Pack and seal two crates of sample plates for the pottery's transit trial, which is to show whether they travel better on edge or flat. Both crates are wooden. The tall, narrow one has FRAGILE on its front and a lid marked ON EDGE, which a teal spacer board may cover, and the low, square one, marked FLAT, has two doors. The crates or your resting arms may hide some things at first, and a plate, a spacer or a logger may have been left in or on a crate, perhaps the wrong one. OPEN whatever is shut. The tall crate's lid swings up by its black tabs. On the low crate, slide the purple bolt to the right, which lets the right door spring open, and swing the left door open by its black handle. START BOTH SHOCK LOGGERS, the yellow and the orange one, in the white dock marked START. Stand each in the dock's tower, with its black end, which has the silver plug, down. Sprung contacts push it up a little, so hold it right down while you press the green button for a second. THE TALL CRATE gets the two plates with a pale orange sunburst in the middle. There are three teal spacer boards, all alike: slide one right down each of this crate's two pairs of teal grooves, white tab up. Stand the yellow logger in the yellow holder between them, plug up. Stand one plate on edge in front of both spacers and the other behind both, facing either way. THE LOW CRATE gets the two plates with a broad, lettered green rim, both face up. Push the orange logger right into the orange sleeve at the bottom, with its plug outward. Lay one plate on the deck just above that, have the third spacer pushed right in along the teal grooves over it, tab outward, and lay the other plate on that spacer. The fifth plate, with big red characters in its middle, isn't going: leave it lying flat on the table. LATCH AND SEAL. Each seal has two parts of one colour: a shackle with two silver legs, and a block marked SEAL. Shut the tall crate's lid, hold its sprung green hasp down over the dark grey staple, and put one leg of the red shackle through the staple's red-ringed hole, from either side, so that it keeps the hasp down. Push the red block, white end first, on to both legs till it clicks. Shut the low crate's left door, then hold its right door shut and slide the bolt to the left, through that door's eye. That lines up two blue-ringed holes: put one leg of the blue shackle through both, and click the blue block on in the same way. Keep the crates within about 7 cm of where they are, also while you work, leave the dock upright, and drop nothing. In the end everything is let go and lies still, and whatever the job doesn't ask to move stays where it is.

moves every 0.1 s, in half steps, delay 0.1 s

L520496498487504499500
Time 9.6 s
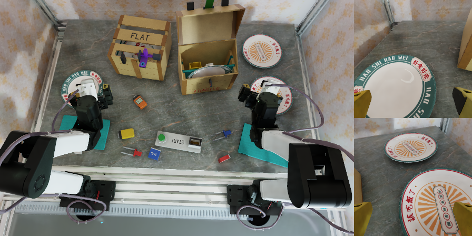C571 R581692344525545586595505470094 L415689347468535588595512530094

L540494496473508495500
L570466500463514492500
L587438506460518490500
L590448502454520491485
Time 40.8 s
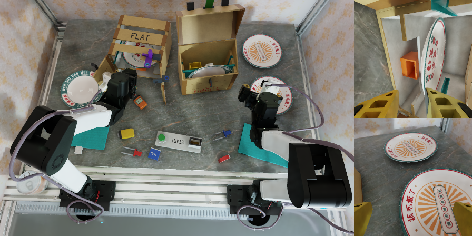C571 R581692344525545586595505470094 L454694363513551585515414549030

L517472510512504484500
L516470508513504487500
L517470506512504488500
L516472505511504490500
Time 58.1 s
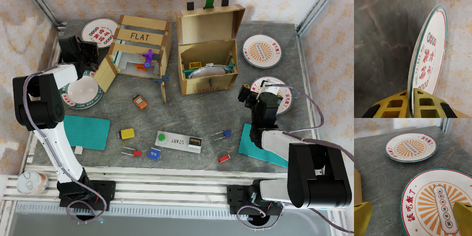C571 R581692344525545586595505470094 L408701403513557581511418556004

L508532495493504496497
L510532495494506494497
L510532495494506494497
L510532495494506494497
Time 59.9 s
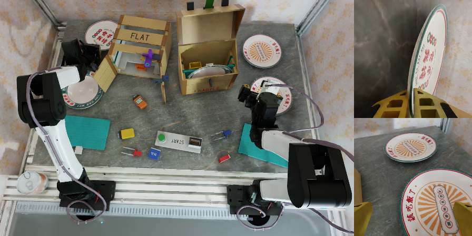C571 R581692344525545586595505470094 L410705403517556581511417555004

L500510493499498502509
L500510493499498502507
L498514492
L496514491
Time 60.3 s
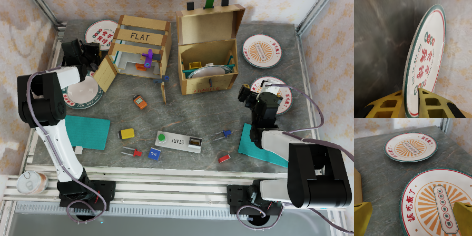C571 R581692344525545586595505470094 L410705404518554582511416553014

L495512492
L495522492484500504506
L495534490470500508506
L495532497458502512507
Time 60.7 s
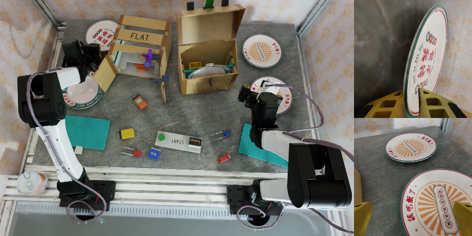C571 R581692344525545586595505470094 L411705403518555581511417554017

L495532501451504515500
L485504470461502511500
L476476434472500509500
L480454409478502505500
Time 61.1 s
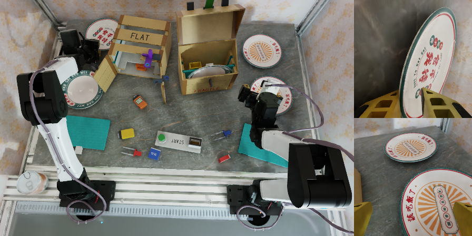C571 R581692344525545586595505470094 L409706405517566573515425564022

L486426403485504502500
L477384414486506512500
L476362420482508522500
L497354416480516530500
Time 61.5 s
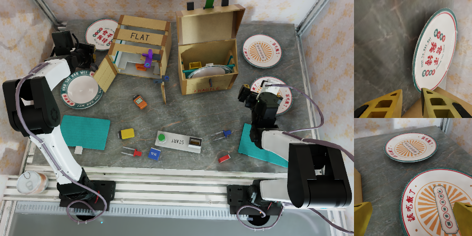C571 R581692344525545586595505470094 L408697394516571568518430569022

L515350413479520532500
L520356405481520535500
L523364395480520537500
L532388381478518540511
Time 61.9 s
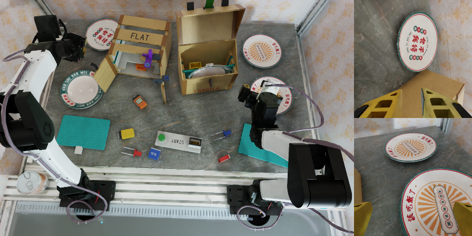C571 R581692344525545586595505470094 L409674386511575565533436569022

L532402372479516543511
L535430372480512544515
L535450376481510543509
L530472385484506539505
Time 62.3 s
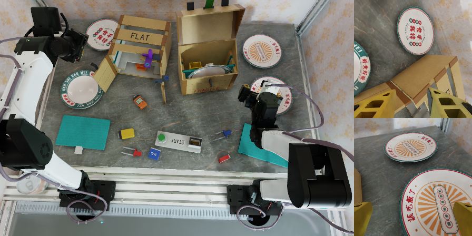C571 R581692344525545586595505470094 L417659373503578562550445567038

L528496388482502538509
L530506392485498537509
L531506395489496538506
L535504407497494536507
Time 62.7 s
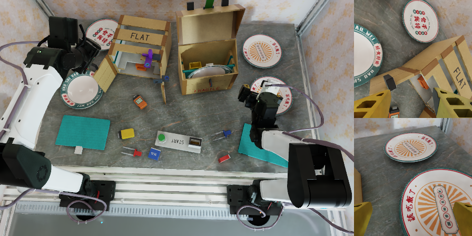C571 R581692344525545586595505470094 L426657360494580559562456565049

L536504417504492533507
L532504431509490528500
L531512441510488527500
L527516447511486528500
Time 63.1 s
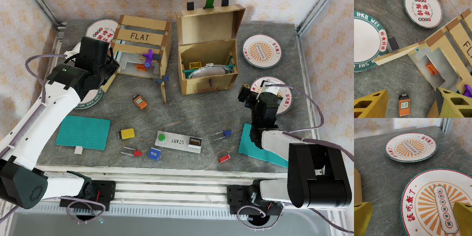C571 R581692344525545586595505470094 L438661349486579560571466562055

L527522447511486528500
L512512456509486524500
L509516461510486522500
L512526465509486524500
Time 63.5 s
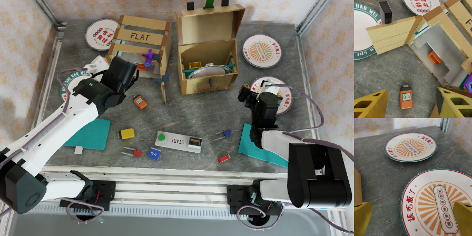C571 R581692344525545586595505470094 L448666343479575563574470560055

L520548459506486529500
L514544464502488527500
L511548469504486528500
L509546473508486530500
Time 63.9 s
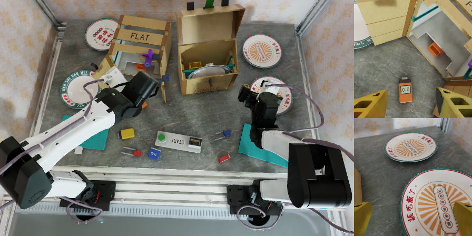C571 R581692344525545586595505470094 L456673338473571565576475559055

L518556471508486533500
L509546473506488529500
L504544477508486530500
L502536485509486531500
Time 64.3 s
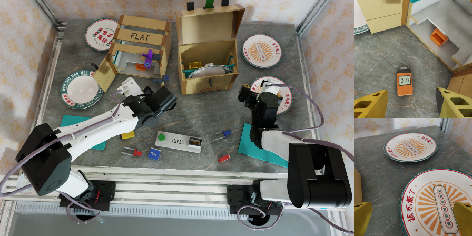C571 R581692344525545586595505470094 L463684335465567565577481561055

L507538488509488531500
L512526488509490528500
L498504492509492524500
L487496490505492526500
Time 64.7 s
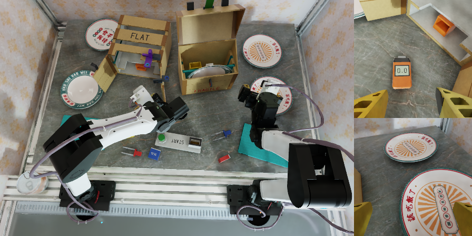C571 R581692344525545586595505470094 L469694334459563566576485563055

L479496488500494528500
L480500486496496530500
L478502482494498529500
L478498482494498529500
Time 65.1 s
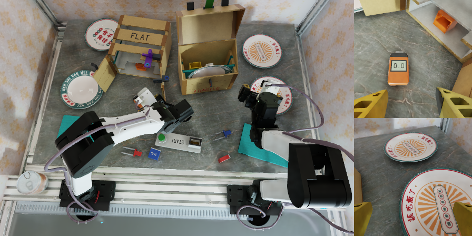C571 R581692344525545586595505470094 L470697334456562565575486564055

L477496484494498529500
L479494485494498529500
L477494484494498529500
L475490483494500529500
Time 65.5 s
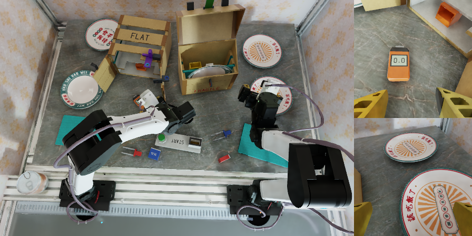C571 R581692344524545586595505470094 L471700333454562564575489565055

L474486485495500527500
L472480488496500526500
L472478488497500524500
L474480489497500524500
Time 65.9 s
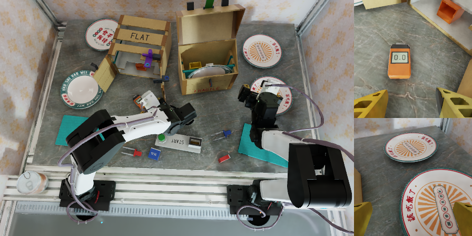C571 R581692344524545586595505470094 L472701332453562563576491565055

L474480489497500524500
L474482489497500524500
L473486486495500520500
L475492487494500517500
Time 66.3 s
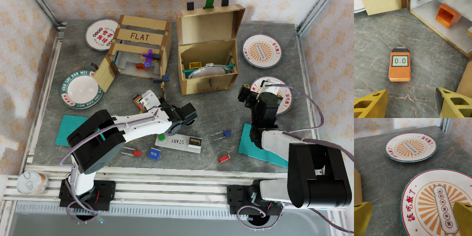C571 R581692344524545586595505470094 L471699332451559564576493565055

L479496488493500515500
L485498491494500510500
L491500495494500506500
L497500498
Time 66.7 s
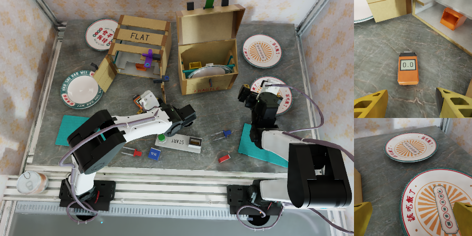C571 R581692344524545586595505470094 L469698331447557563576499565055

L500502500
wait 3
L491518507
L486530512
L481538516498498499500
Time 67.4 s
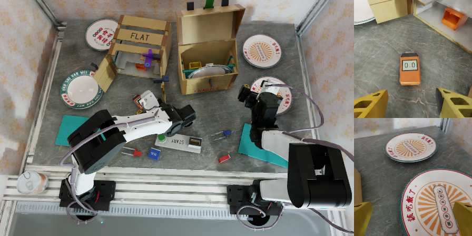C571 R581692344524545586595505470094 L468698331447556563576500565055

L475542515
L479534511
L483528509
L488524509
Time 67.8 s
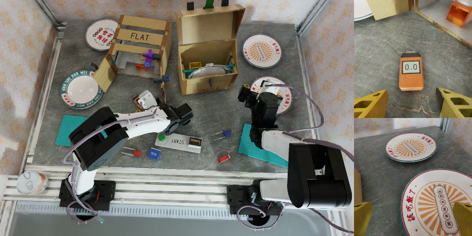C571 R581692344524545586595505470094 L466702333446557562576501565055

L485526510
L482528510
L482528510
L483524509
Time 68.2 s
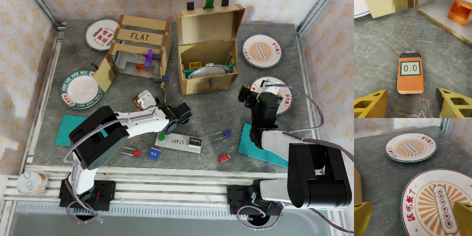C571 R581692344524545586595505470094 L465704334446557562576501565055

L488518509501498498500
L490514508
L491512507
L491510507
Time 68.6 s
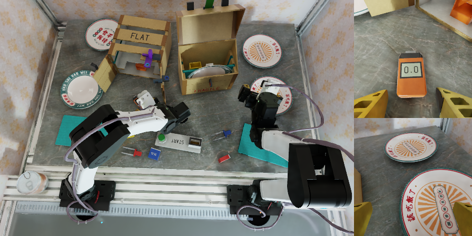C571 R581692344524545586595505470094 L464706335446557562576501566055

L494508506
L492508505
L493508503
L493508500
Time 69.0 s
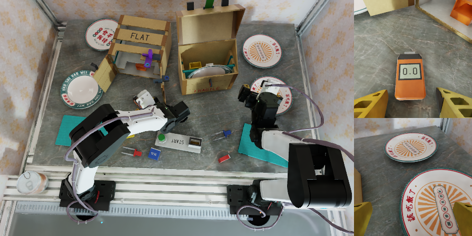C571 R581692344524545586595505470094 L464706336446557562575500566055

L496504500
hold
hold
hold
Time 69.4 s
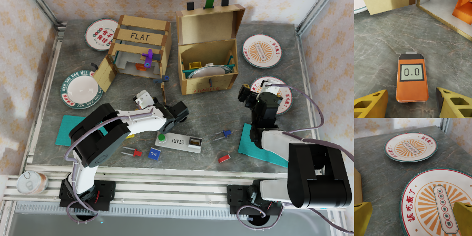C571 R581692344524545586595505470094 L463707336446557562575500566055

R488504486495500504500 L509472496502500497500
R475506468490500508500 L520444493504500493500
R467510454486500512500 L530416490506502490500
R471512455486502512500 L532412494507502488500
R463510450487502513500 L519406488503508488500
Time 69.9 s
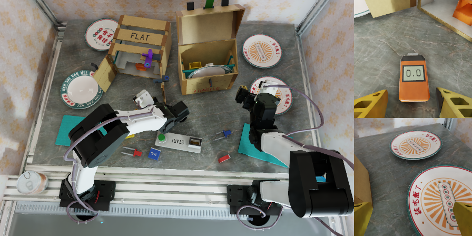C571 R577691342521547586596508472094 L464705335445557561575501566055

R451510442486502515500 L497414482496514491500
R443502440489500514500 L481424477489518496500
R440496445492500514500 L469428474486526496500
R441500446493502512500 L466432479488534497500
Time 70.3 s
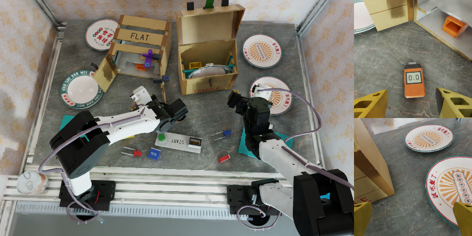C571 R567688336513549586596515477094 L463694333451559564579500561055

R443504447492502509500 L464432486490536494500
R443500452496500507488 L472430492493538491500
R445494460499500506488 L480430495495540490500
R442490465500500504493 L480432495496540491500
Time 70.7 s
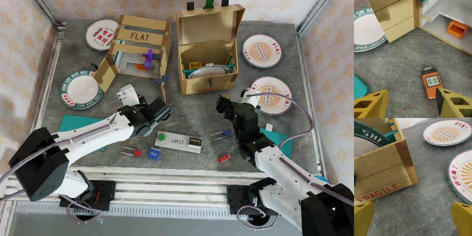C571 R553685331504549587596522483086 L454686329459563566587505549055

R464494474 L492446498498532492500
R461492479501504503493 L493446496498534492500
R452486483503502502493 L490448494495536492500
R435482484505498503500 L478440489496538491500
